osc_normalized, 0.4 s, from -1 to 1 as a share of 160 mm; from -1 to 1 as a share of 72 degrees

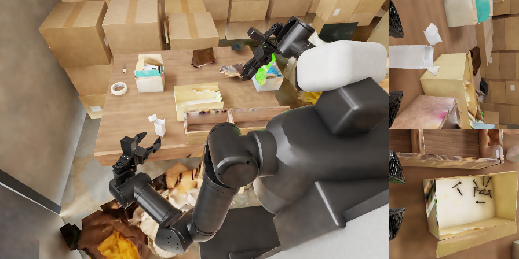R 587 4 1040, 4 50 -87, 100 -8 0, 30. L 377 472 894, 87 -43 -24, -45 -89 -3, 67. Camera -224 331 1687, 61 -6 -79, -10 -99 0

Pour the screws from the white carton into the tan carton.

[-0.002, 0.003, -0.003, 0.000, 0.000, 0.000, 0.34, 0.073, 0.014, -0.232, -0.013, -0.014, 0.017, -0.65]
